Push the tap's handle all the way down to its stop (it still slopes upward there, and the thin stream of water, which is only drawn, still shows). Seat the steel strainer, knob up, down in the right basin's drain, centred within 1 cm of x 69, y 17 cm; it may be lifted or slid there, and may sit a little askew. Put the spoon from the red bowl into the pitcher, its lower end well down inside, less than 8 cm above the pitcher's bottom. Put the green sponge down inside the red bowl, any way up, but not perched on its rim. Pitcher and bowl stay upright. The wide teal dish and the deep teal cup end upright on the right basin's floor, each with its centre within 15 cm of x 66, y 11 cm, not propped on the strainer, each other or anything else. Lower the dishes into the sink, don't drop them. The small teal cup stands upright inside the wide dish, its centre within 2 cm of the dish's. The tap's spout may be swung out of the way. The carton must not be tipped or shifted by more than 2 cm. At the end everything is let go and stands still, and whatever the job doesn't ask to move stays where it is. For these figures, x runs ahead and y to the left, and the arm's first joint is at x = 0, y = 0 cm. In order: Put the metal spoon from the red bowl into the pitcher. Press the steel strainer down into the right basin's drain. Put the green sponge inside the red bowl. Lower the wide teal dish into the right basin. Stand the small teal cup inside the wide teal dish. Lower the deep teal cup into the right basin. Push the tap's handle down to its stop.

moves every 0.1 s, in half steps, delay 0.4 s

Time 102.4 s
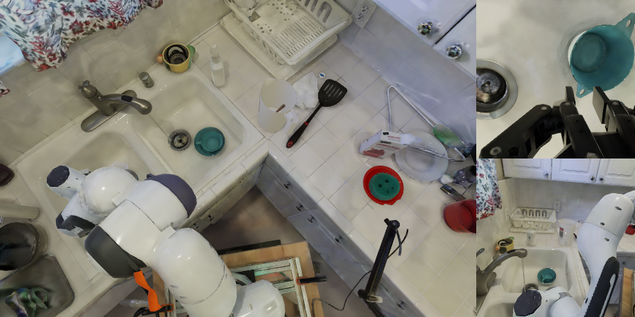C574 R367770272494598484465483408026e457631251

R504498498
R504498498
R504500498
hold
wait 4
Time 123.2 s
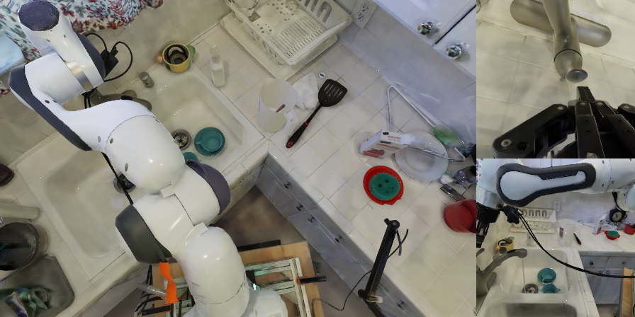C574 R376683365465591520450500413001e473626257

R525530487
R530534481
R534532476
R536530470
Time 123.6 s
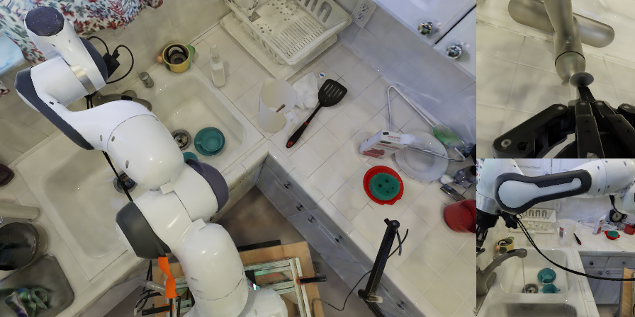C574 R375687366464591521450500413001e472628258

R539530467
R539530467
R539530467495498496499
R539530467494498495499
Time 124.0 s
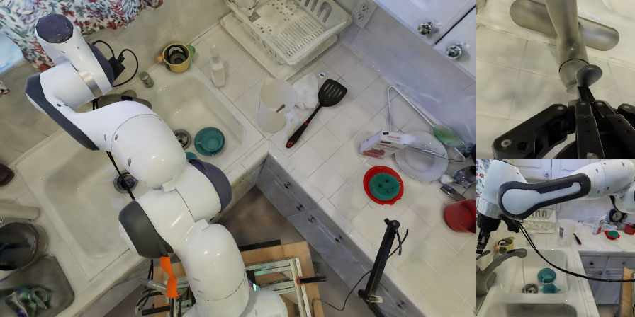C574 R376690367463590522449501414001e473627258

R536530467491498495499
R536530467491498495499
R536530467491498495499
R536530467491498495499
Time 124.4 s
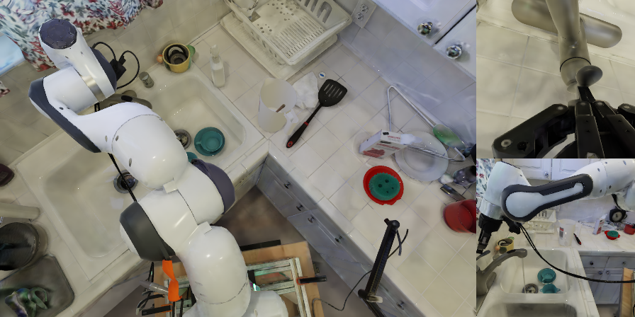C574 R376690367462589525449502414001e475625257

R536530467491498495499
R518516481491498495499
R502500494491498495499
R496478499491498495499
R491458505492498497499
R504438498495498496514
R521430489
R549438473492502491518
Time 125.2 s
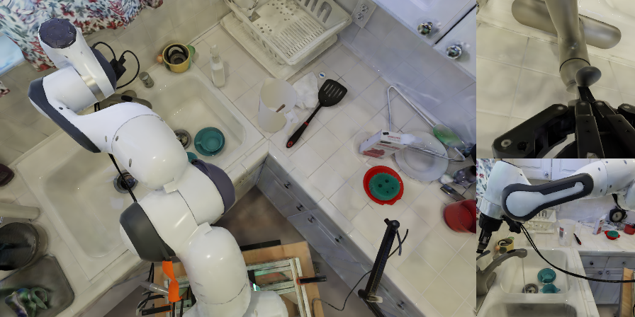C574 R377690366463590524449502414001e475625257

R573448456488504486509
R593456440485506483526
R603462431485508480518
R609468423483508479535
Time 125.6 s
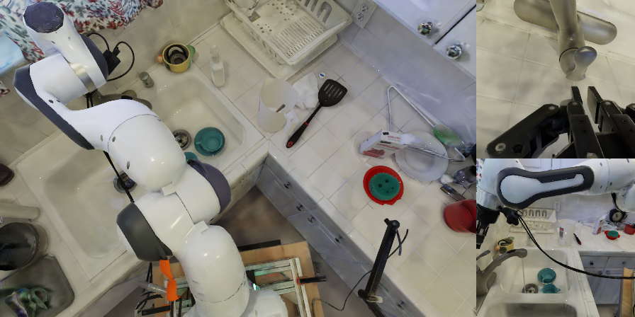C574 R377682367464591522449501414015e473625257

R612472415482508478526
R614474414480508480534
R612474412482508481525
R603478418484508482527
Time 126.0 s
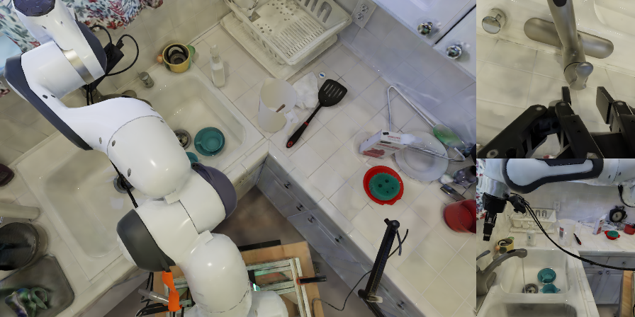C574 R388675363472594519447501415038e476620253

R592482422485506483518
R562492437487504490508
R537500450491502495500
R521506460493502499500
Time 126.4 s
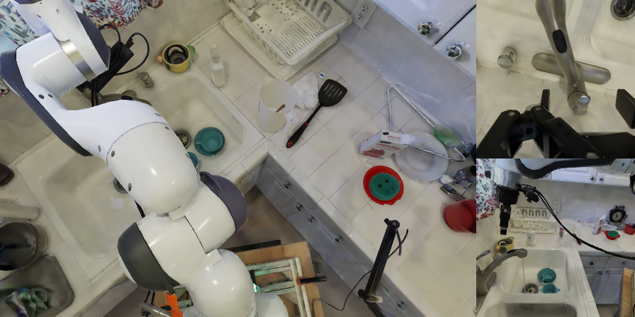C574 R402669355483598513443502418075e481613247

R513508467493500499500
R513508470494500501500
R512506471
R511502476
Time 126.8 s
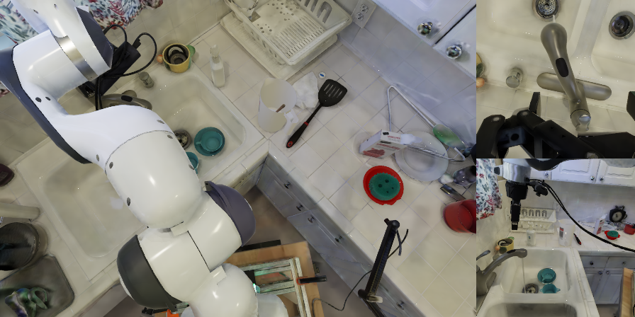C574 R410667350489599511442503419088e483609243

R508500483
R503502490
R500502497
R497504500
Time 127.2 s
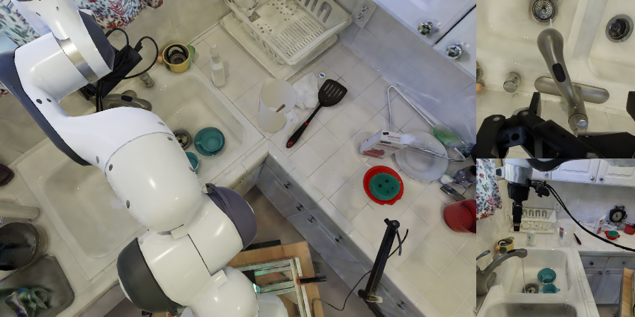C574 R411668348489599509441501419088e483608241

R496502505
R495500506
R494500508
R494498508
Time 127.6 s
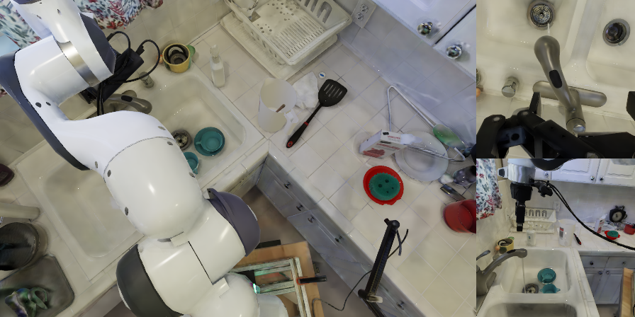C574 R412668345490599508441500419088e484606239

R494498508
R495500506
R495500506
R496500505
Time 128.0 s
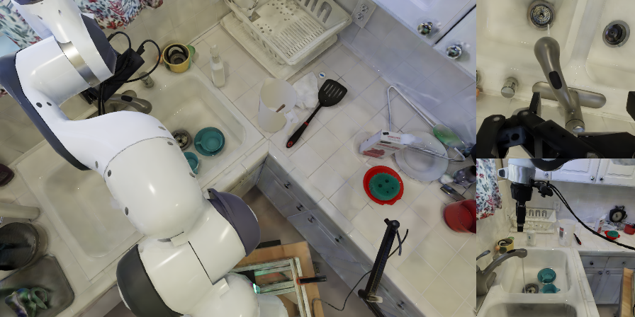C574 R413668345490599508442500419088e484606239

R496502505
R498502503
R498502503
R498502503
